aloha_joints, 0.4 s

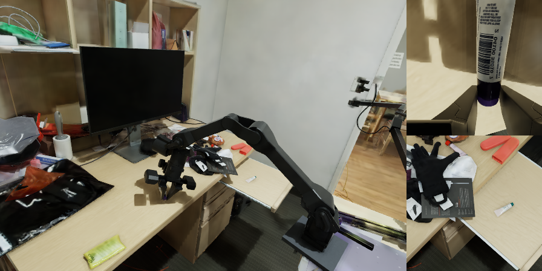R joints 20 145 110 -47 -15 47, 458 218 35, 5 29 -96, -42 -86 -28, 14. Camera -72 600 591, 63 -65 -41, -68 -73 11
[0.354, 2.527, 1.918, -0.812, -0.259, 0.812, 0.16]

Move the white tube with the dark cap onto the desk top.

[0.355, 2.542, 1.911, -0.791, -0.259, 0.809, 0.00]
